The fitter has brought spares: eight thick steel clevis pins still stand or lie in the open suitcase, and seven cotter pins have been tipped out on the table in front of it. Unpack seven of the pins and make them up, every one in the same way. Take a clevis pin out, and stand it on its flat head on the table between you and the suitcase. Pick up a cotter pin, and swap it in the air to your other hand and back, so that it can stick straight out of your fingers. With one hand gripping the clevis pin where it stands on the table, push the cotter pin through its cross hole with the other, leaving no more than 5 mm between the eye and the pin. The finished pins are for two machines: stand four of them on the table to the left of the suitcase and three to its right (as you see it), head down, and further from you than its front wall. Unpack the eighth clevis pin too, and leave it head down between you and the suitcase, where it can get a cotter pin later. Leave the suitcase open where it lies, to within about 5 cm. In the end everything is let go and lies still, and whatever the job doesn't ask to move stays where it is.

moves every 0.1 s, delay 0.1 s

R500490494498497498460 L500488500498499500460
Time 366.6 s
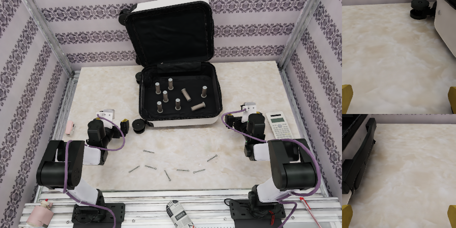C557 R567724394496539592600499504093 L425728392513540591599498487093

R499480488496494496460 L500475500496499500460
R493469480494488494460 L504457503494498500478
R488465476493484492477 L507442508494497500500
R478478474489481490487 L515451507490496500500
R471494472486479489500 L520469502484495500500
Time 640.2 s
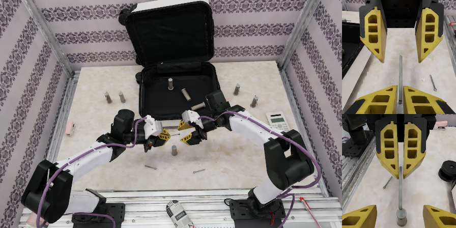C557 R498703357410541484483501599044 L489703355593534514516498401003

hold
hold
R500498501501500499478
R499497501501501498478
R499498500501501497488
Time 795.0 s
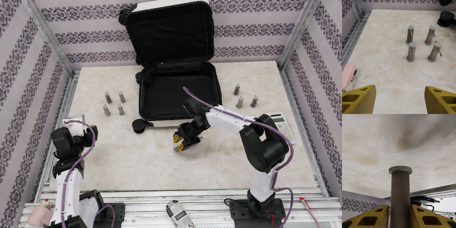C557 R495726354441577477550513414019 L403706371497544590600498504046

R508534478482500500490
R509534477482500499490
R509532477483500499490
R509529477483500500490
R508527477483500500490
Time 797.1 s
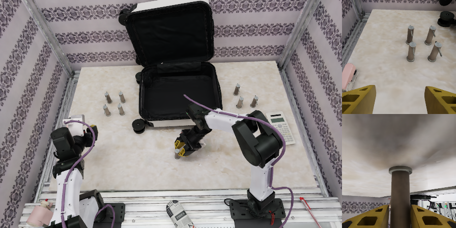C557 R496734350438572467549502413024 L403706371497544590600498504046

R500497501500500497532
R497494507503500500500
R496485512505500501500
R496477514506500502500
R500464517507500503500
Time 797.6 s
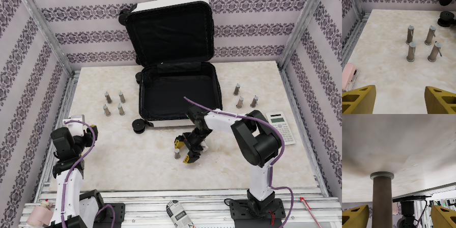C557 R498735347443572462549493413059 L403706371497544590600498504046

R504453520508500504500
R514444520509500504500
R522436520509500505500
R530434519510500505500
R534436516510499505500
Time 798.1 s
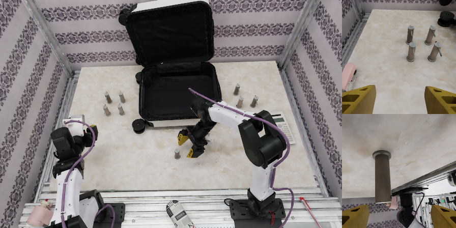C557 R503724349443572461549491413059 L403706371497544590600498504046

R532444511509498504500
R529451508508498503500
R518463506509498503500
R510472506509498503500
R504478507510498503500
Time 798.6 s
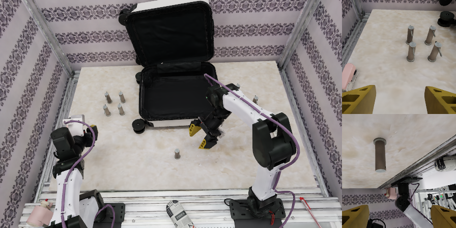C557 R514712351442571460548491413059 L403706371497544590600498504046

R502479510511499503500
R501480513512500503500
R500480514512500503500
R500483512511500503500
R501489508507500502500
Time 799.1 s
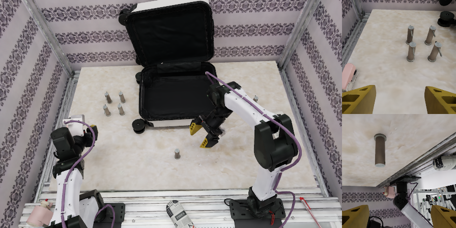C557 R514708352442572463550496413059 L403706371497544590600498504046

R501497504503500501500
R500501503
R499502501
R499502501
R499502501
R499501501
R499502501
R499501501
R499502501
R499501501
R499501501
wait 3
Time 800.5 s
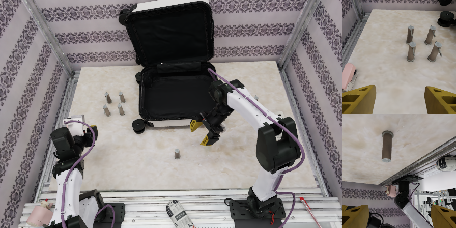C557 R515706353441573466550500413059 L403706371497544590600498504046

done
